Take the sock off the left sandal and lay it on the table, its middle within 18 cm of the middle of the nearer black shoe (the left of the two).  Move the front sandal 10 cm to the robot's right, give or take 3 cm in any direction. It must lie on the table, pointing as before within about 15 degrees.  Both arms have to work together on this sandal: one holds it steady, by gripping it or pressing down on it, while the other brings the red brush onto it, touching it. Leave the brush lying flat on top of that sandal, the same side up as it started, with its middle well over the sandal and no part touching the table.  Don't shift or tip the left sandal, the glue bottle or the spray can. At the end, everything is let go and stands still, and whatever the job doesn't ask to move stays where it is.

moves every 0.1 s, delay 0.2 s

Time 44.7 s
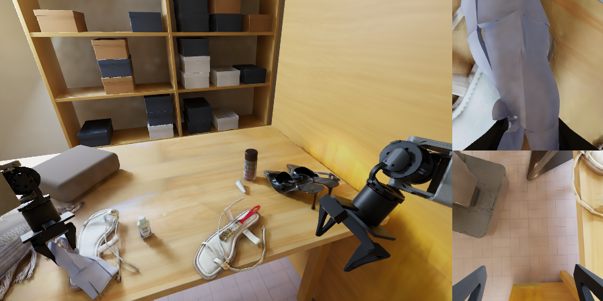C530 R553603323455589488472499596080e662562262 L403630338533591474437500422036e361566248 E500529

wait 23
L500492500500500500490
L500483500
L502470501
L503459503
L508452504
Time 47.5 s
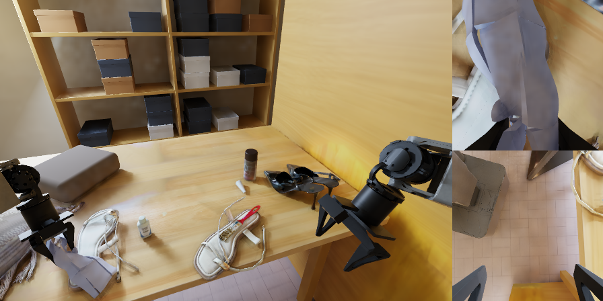C530 R553603323455589488472499596080e662562262 L402627337532590472437498422035e360565248 E500529

L513450505
L528457509502501500466
L540463514
L547478515501503499490
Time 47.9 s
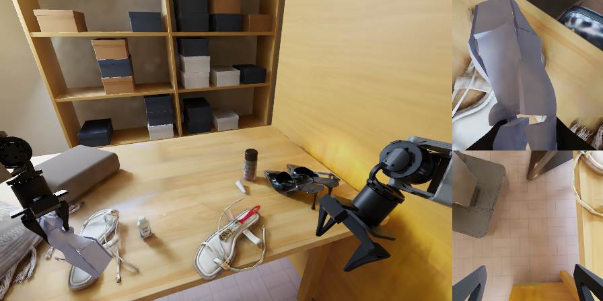C530 R553603323455589488472499596080e662562262 L405610338532591472438498422034e361562249 E500529

L545489515501503499490
L540497514
L527501509500502500490
L527501509
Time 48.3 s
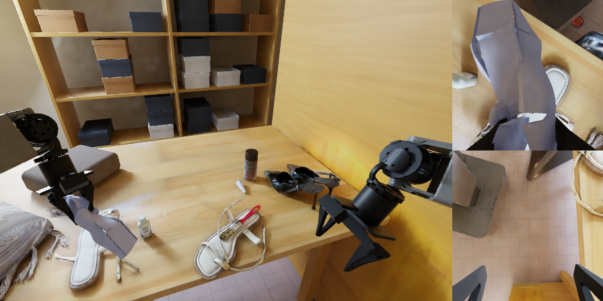C530 R553603323455589488472499596080e662562262 L421601344532591473436499423034e364558258 E500529

L532501510
L538501512501502500490
L530501510
L529501510
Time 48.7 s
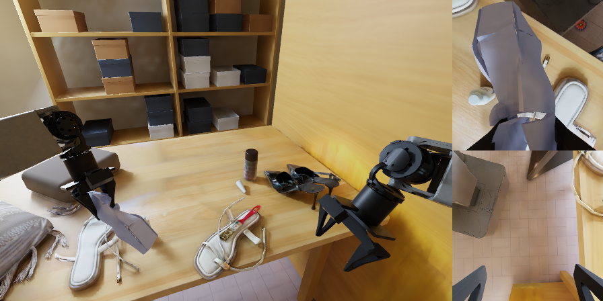C530 R553603323455589488472499596080e662562262 L432601347532591472435499424033e368558265 E500529

L532501511500501500490
L537501513
L530500510
L529500510501502499490
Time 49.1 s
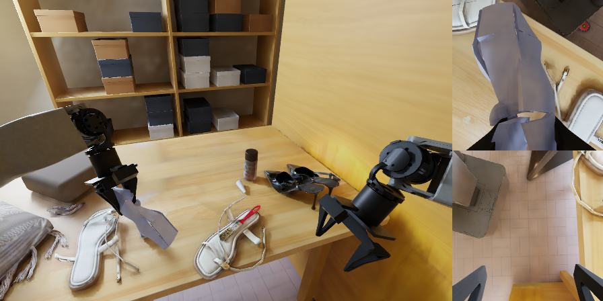C530 R553603323455589488472499596080e662562262 L444601351531591471434499425033e372558273 E500529

L531501512
L537501514500501500490e520495525
L531501509e517494520
L530500508
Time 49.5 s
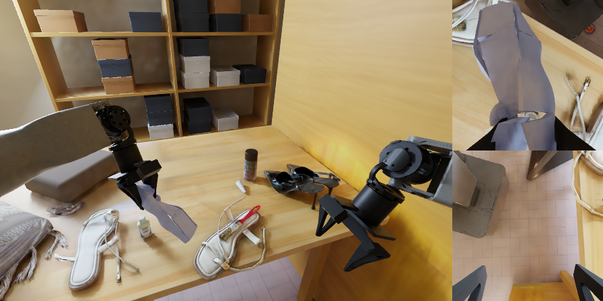C530 R553603323455589488472499596080e662562262 L455601355531591471433499426033e378557280 E500529

L532495512501501499490
L537496515
L532498510501502499490
L532498509
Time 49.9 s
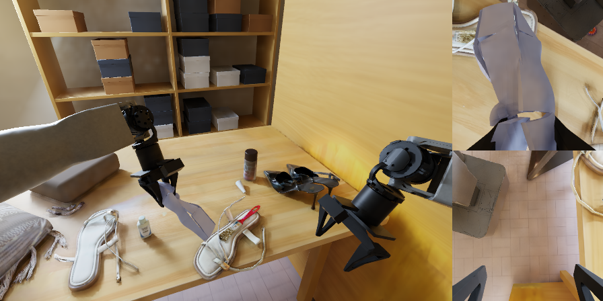C530 R553603323455589488472499596080e662562262 L466602358529591470432498427033e385556288 E500529

L533498511501502499490
L537499514
L531499509
L531500508
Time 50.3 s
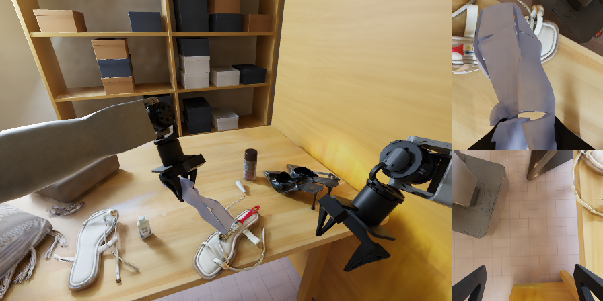C530 R553603323455589488472499596080e662562262 L478601362529591470430499428033e393555295 E500529

L533500511500501500490
L537499514
L532499508
L532500507500502499490
